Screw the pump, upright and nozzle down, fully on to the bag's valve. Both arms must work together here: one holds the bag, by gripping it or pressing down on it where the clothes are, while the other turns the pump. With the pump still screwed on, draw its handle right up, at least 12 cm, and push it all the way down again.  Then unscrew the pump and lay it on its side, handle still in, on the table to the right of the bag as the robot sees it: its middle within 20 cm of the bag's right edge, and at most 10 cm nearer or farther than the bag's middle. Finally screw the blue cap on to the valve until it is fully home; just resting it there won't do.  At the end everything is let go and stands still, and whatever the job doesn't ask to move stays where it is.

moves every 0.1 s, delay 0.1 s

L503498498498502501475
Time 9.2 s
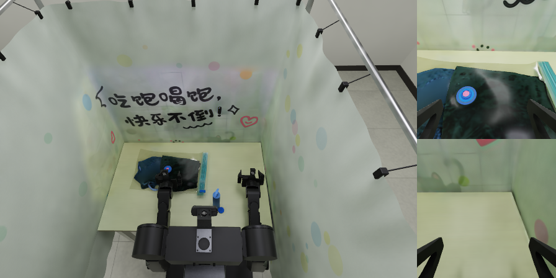C555 R557807402503535594600499497099e565819285 L440807401502536593600497499099e427819285

R500503499 L506495496497505502475
R500503499 L514488493495509504486
R500503499 L519481491493513506500
R501503499 L522474491494515507500
R501503499 L522473490494516508500
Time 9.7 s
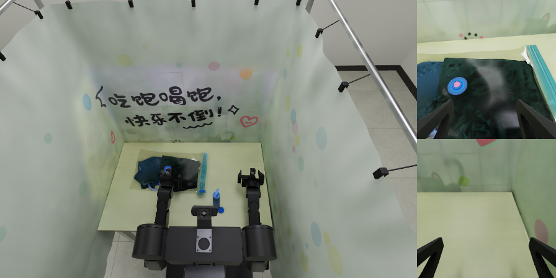C555 R557807402503535594600499497099e565819285 L447806396513551585599502484073e422818289

L523474489494516507500
L522475489494515507500
L523476489493516507500
L522477489493516507500
L521476490493515507500e475482542
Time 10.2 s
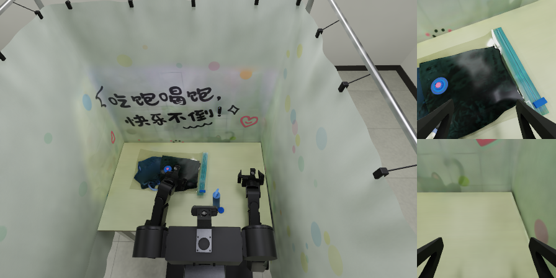C555 R557807402503535594600499497099e565819285 L459797389529568568589507456073e411811305

L522478489493516507500e441456556
L520478489493517509500
L515482488493517513500
L521481487493517510500e460419566
L523482485492517509500e479424559
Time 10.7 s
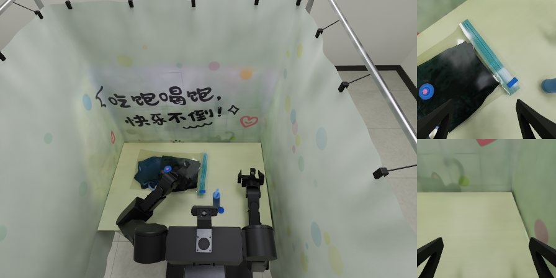C555 R557807402503535594600499497099e565819285 L471787382537582544573503432073e390785332

L518482487493517510500
L518483488492516509500
L521487488491511508500e511439543
L523487489493507509500
L529493486493502511500
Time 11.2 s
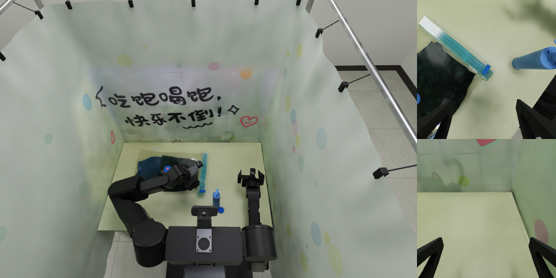C555 R557807402503535594600499497099e565819285 L480779375532592522556500417073e391755356

L535500481491497510500e552446546
L525500486495499508500
L523499488497497508500
L523505484493492509500e551468524
L528500484495498509500e553465522
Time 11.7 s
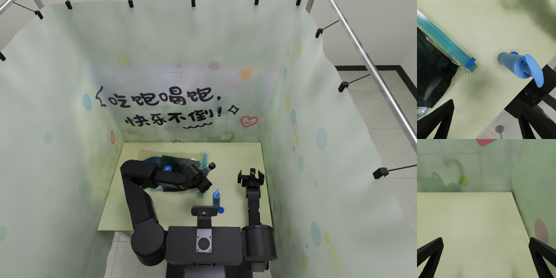C555 R557807402503535594600499497099e565819285 L493780366515599508565496425073e411736372

L523497491498498507500
L516502493496495506500
L515503493497496505500
L515500495498498504500e528481505
L510500496498498504500e521480502
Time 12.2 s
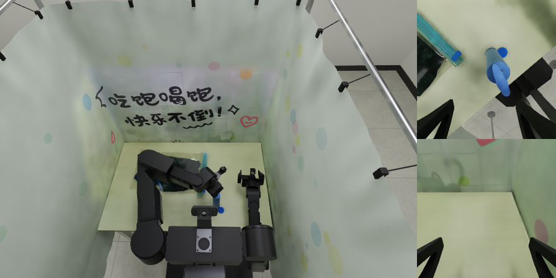C555 R557807402503535594600499497099e565819285 L502780360505600501570497428073e430727378

L507498502501498503500
L508500499499499502500
L507501497499498502500
L507501497499498502500e515485500
L508501496498499503500e516481499
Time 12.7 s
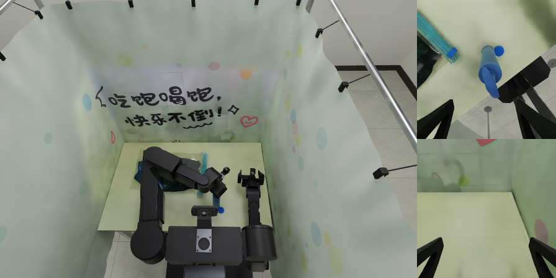C555 R557807402503535594600499497099e565819285 L505781358501600498573497431073e436722379

L506496504
L504499503
hold
hold
hold
L501508501500500500489
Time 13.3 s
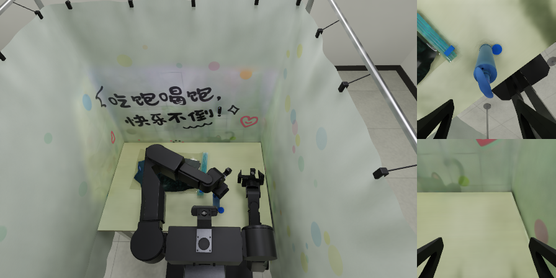C555 R557807402503535594600499497099e565819285 L506780359500600500573500432073e440719379

L503514502500500500489
L503525502500500501493
L504530502e508512502
L503522501e506505501
L501516502
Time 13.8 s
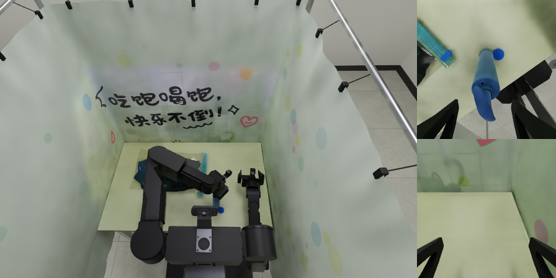C555 R557807402503535594600499497099e565819285 L507790360499600499574500432062e441723379

L502516502
L501518499
L502513499
L502510500
L502509501
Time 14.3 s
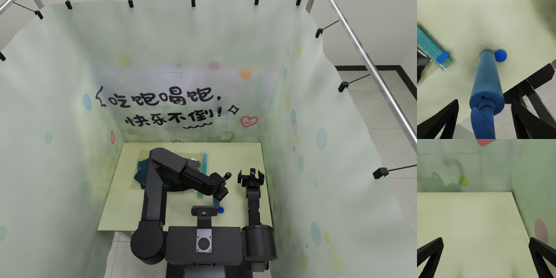C555 R557807402503535594600499497099e565819285 L507795361499600500574501433062e442726379

L502510499
L502510500
L502508500
L502507500
L502507500
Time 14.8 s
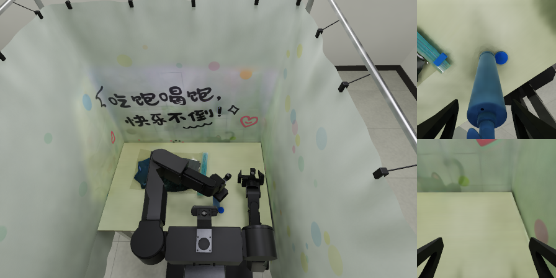C555 R557807402503535594600499497099e565819285 L507799361499600500574501433062e442729380

L502506500
L502504499
L502501500
L502501500
L502501500
L502501500
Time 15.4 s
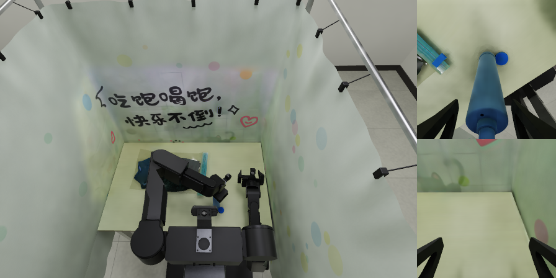C555 R557807402503535594600499497099e565819285 L507800361499600500574501433062e442730380

L501501499
hold
hold
L500501500500500500460
L500500500500500500460
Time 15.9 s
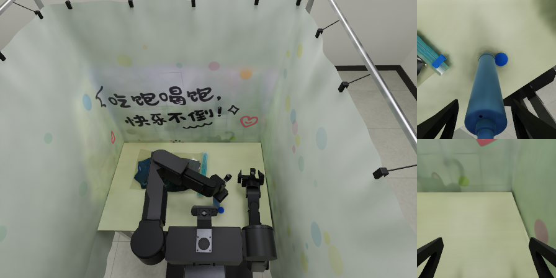C555 R557807402503535594600499497099e565819285 L507800360499600500574501432048e443730380

L500500500500500500460
L500500500500500500461
L500500500500500500461
L500500500500500500461
hold
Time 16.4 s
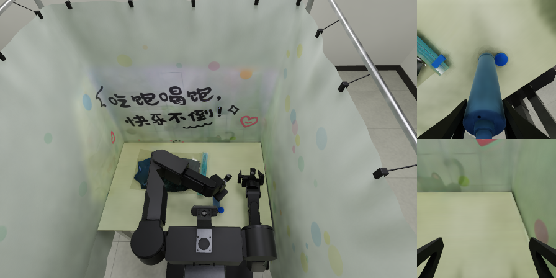C555 R557807402503535594600499497099e565819286 L507800360499600500574501432040e442730380

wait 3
R491501500499498499500 L499494501500497499490
R483502501498495499500 L498489502500495499490
R471503501496492498500 L493479504500491499490
R463504501495490498500 L490470507500488499490
R461501503496489498500 L488467509501489498490
R461500505497489498500 L482472514501489498490
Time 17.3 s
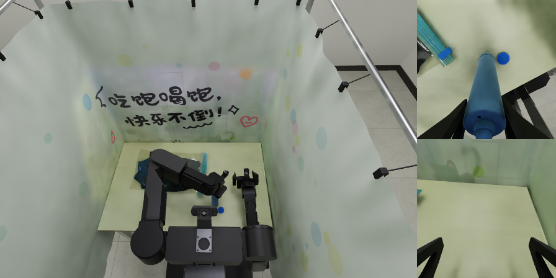C555 R544810402492542590599496510099e565819288 L504793363499600501583501445040e439728379

R461500505497489497500 L476478516500489499490
R460504504495489498500 L472480518501487499490
R472502504497493499500 L481484513501491499490
R472502504497493499500 L480490512500492499490
R466505503496491498500 L473494516500490499490e470490492
